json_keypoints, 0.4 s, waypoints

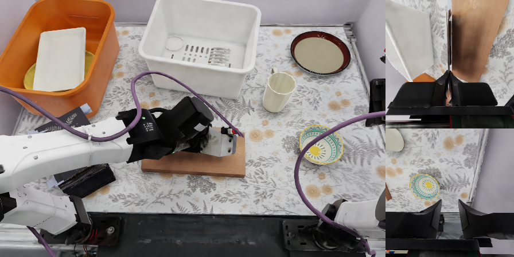R 250 -427 166, 41 -1 -91, 4 -100 3, 40. L 227 44 140, 52 -34 -78, -82 4 -57, 2. Camera -118 8 775, 48 2 -88, 3 -100 -1
{"right": {"points": [200.9, -426.0, 275.7, 249.1, -397.0, 165.4, 251.4, -457.5, 167.1]}, "left": {"points": [164.2, 84.1, 233.7, 218.0, 44.3, 133.4, 236.4, 43.4, 146.1]}}

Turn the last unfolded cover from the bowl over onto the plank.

{"right": {"points": [199.8, -414.3, 274.2, 243.2, -379.7, 163.7, 249.1, -439.3, 163.6]}, "left": {"points": [158.8, 87.0, 236.0, 214.5, 49.1, 136.2, 231.0, 48.5, 147.6]}}
